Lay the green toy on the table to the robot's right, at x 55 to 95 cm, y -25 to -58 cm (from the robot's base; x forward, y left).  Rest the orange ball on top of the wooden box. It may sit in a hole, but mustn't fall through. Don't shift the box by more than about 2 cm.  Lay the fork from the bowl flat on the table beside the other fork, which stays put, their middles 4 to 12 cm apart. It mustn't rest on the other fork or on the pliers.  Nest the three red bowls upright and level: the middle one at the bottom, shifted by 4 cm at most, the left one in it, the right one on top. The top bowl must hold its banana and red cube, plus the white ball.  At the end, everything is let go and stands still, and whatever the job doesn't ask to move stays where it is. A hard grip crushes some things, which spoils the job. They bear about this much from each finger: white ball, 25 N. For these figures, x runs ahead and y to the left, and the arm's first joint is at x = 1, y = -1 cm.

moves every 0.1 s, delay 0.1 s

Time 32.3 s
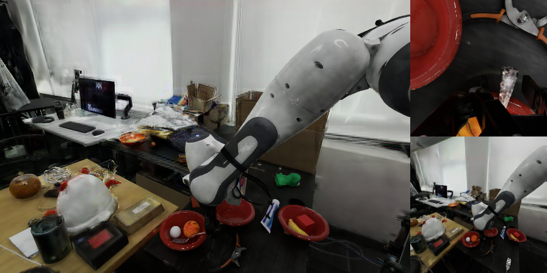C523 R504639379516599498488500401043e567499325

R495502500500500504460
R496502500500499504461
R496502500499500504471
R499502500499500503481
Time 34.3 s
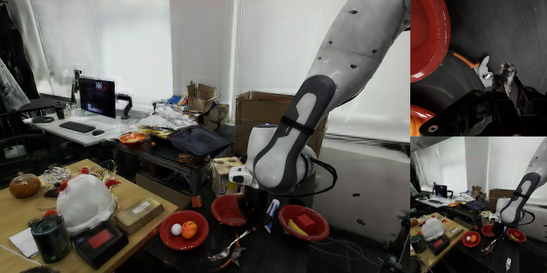C523 R535631371494599490556495417013e589471342

R544525488496467510490
R527536491498478506490
R512546493499487504490
R501544494500494502490
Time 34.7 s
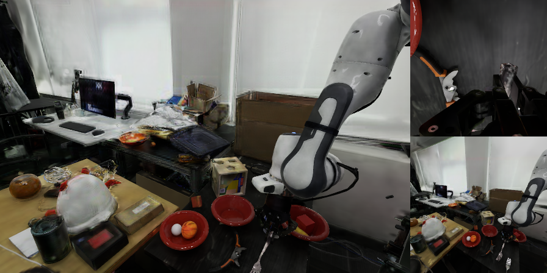C523 R549638368489598483579499439013e600475355

R495539497500497501490
R493531501
R494525505
R495517506
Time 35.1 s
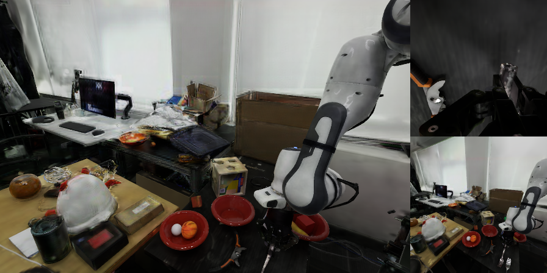C523 R550648365487598482581500441013e599483359

R497512506
R498508505
R499506505
R500505504
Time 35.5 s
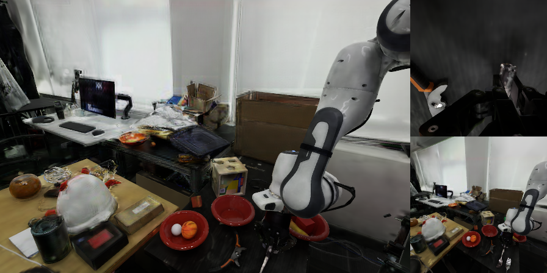C523 R548650366487598482581500441013e599486360

R501504503
R502504502
R502503501
R502501500
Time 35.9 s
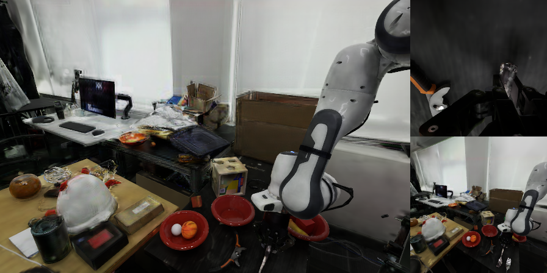C523 R548651367487598483582501442013e598487360

R502500500
hold
hold
hold
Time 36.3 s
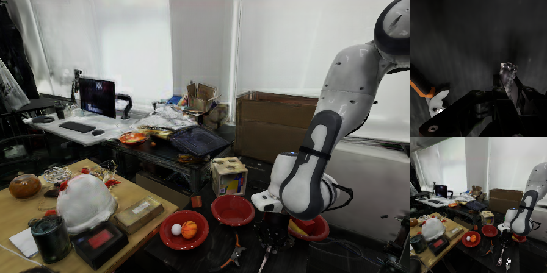C523 R548652367488598484581500442013e598487359

R501499498
R500499498
R500499499
hold
hold
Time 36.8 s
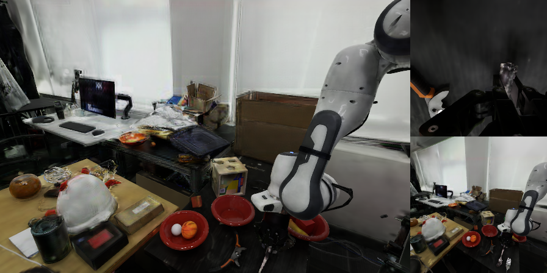C523 R549652367488598483581500442013e598487359

hold
hold
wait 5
R500498499500500500520
R500498499500500500520
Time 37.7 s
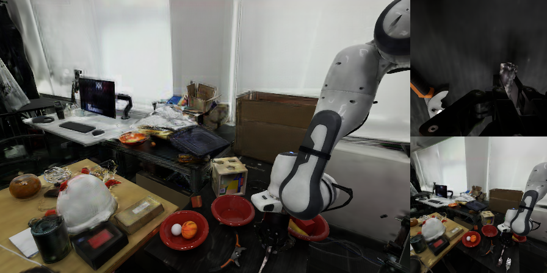C523 R549652367488598483581500442013e598487359

R500498499500500500520
R500498499500500500511
R500492499
R500486499
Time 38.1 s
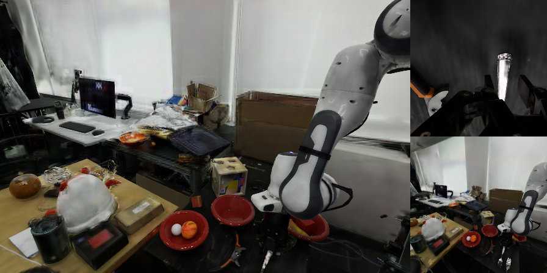C523 R549652367488598483581500442033e598487359

R498470499
R497455498501502500500
R483447495504507500500
R472444491507512501500
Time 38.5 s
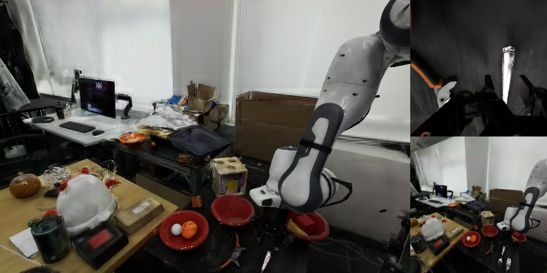C523 R546646368487598484581501441033e597482357

R453451486512519501506
R439459484516525502506
R428469484520528503500
R424476486521529504500
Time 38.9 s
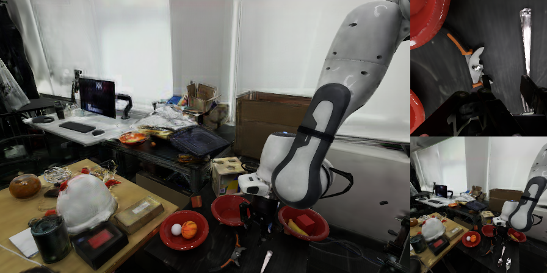C523 R531632365485599496568507427039e589472343

R444484494517521504500
R443490500517521504500
R463497510513516504500
R453502513515520504500
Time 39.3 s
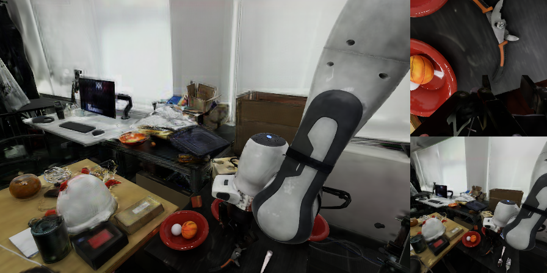C523 R512625358485598515550521416039e574471315

R464507511511515503500
R452508507513517503500
R443509502515520503500
R441509503516520503500
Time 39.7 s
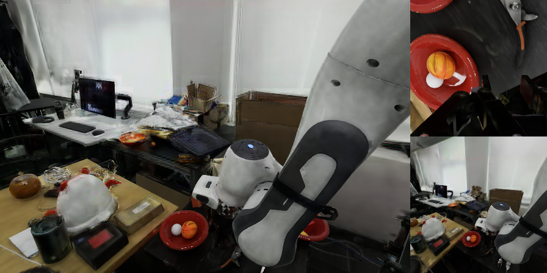C523 R500624359489595530532532411039e567481294

R439509500516517504500
R452511502513512504500
R465512507510508503500
R479512512506505502500
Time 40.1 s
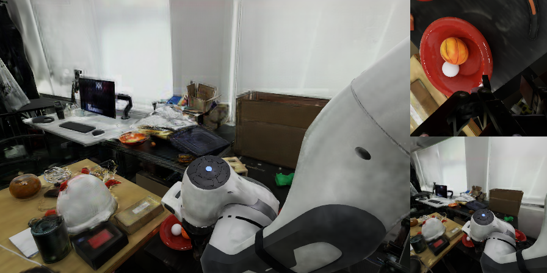C523 R486623356493590543517543412039e565493278

R488510513504503501500
R492507511
R494506507
R495506504
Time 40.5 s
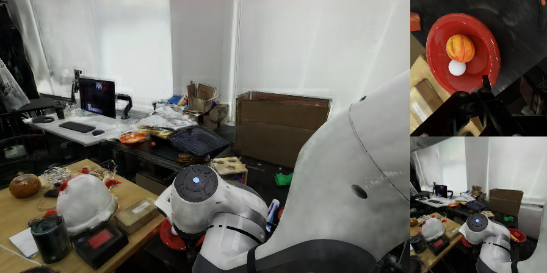C523 R484624359494589546515546413039e564498276

R495506503
R496506503
R498504502
R499503502
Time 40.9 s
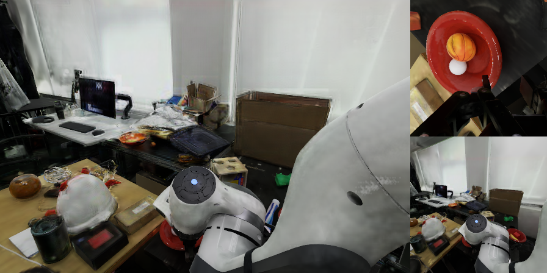C523 R483626360493588546514547413039e564500276

hold
hold
hold
hold
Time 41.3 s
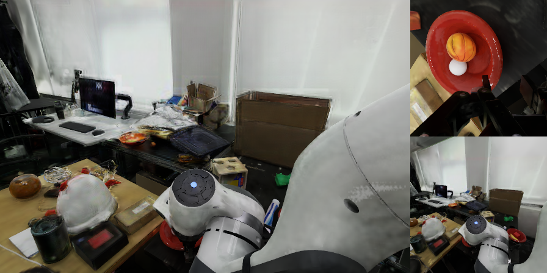C523 R483626360493588547514547413039e564501276

hold
hold
hold
hold
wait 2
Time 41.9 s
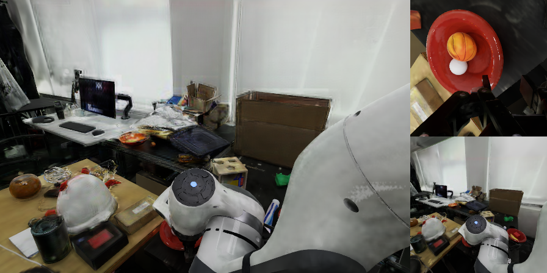C523 R483626360493588547515547413039e564502277

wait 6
R499504501
R498509504
R496522511
R492534518
R489542523
R487547526
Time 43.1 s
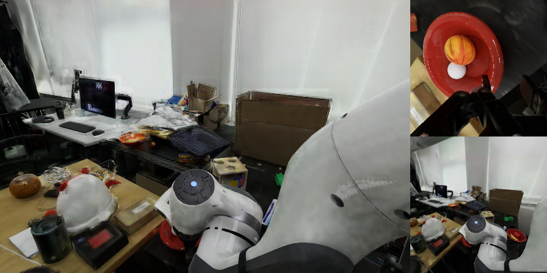C523 R483631363494589545514545412039e563505281

R487543522
R488537517502498501500
R489529511502498501500
R490524507502498501500
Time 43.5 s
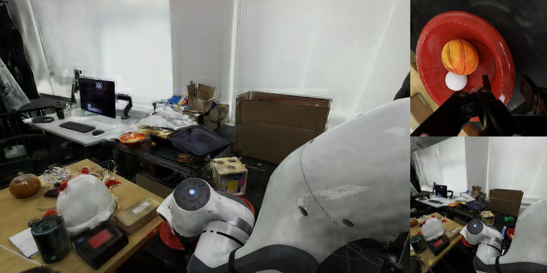C523 R482640369494589544514545412039e561513287

R492517503
R496513501
R497511500
R498509500
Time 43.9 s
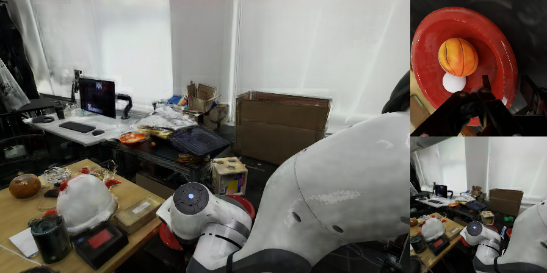C523 R481642370494589544514545412039e561516288

R498509500502499501460e500505505
R498508501502499501460e500505506
R498508501502499501464
R497506501501500502475
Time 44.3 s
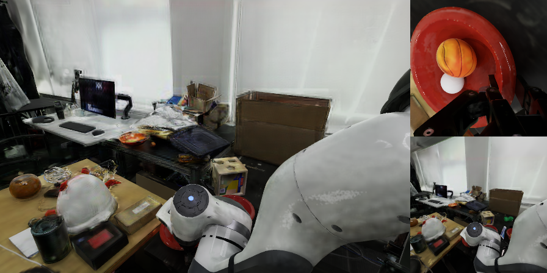C523 R482643370494589545515545412020e561516289

R497505500501500502485
R498505500501500501486
R500500499501500500486
R500494499
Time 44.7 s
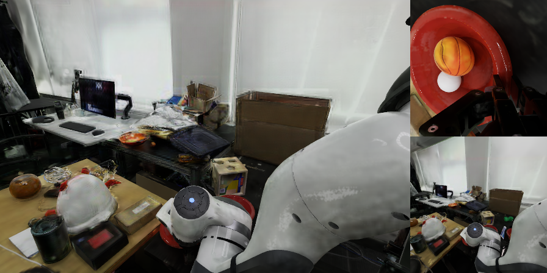C523 R481644370493589546515546412014e561516290

R501480499
R502465499
R506449499
R512437501500501499490
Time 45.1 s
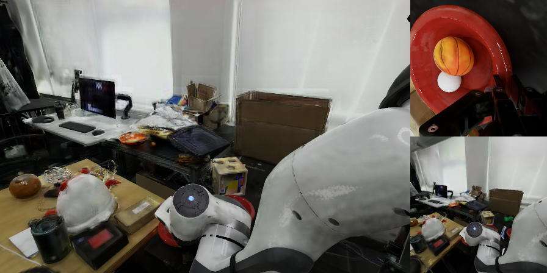C523 R479641370491589546514547413014e561514289

R527443507500505498490
R541454513500509497490
R559472523499515496490
R570486531499520496490
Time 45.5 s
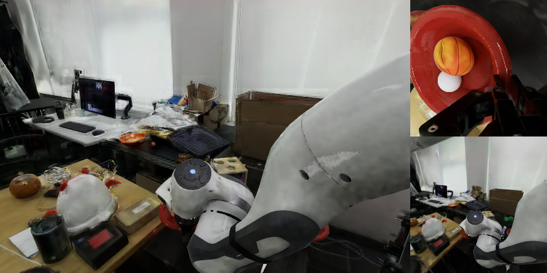C523 R482627374492588547509547412013e562504288

R576493536499524497490
R577496537499526497490
R571495534498525498490
R563494530498524498490e502483510
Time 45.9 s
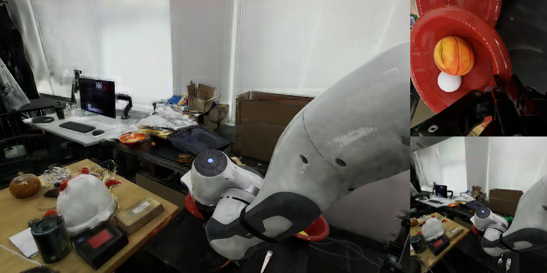C523 R501628385504588548491548413013e562500289

R552492524498520499490e502484510
R545491518498518499490
R534490511497513498490
R526489505497510498490
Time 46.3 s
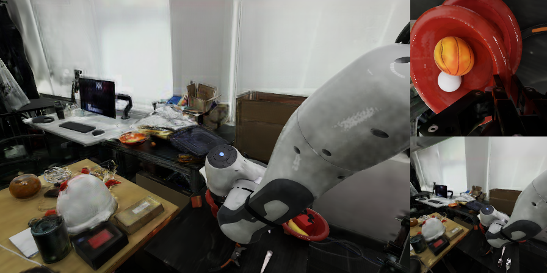C523 R515629395512588547475548416013e562500293

R518488499497507499490
R514488496498505499490
R512488494498504499490
R511489494498503498490
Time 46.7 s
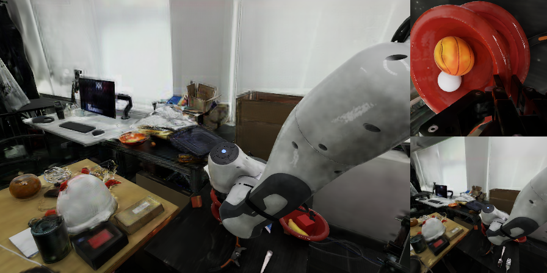C523 R518629397514588546471548417013e562499295

R510489494498503498490
R510489494498503498490
R509489495498502499490
R506491496
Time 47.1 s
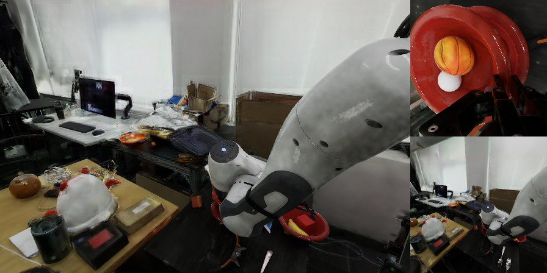C523 R519628396515588544470547417013e562498294

R504495497
R502498499
hold
R499502502
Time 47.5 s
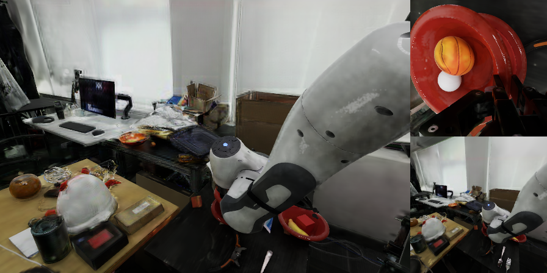C523 R521626394516589543468546417013e562495293

R499502502
R498502502
R498502502
R498502502
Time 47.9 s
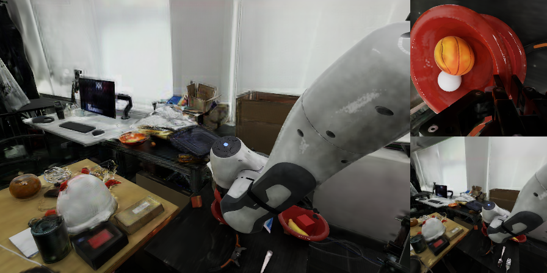C523 R521626394516589543469546417013e562495293

R498502502
R498502502
R498502502
R498502502
R498502502
R498502502
R498502502
R498501502
R498501502
R499500502
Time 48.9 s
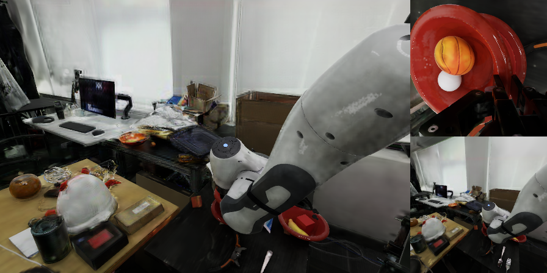C523 R521626394516589543470546417013e562496293

hold
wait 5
R499505500
R499510501
R497520502
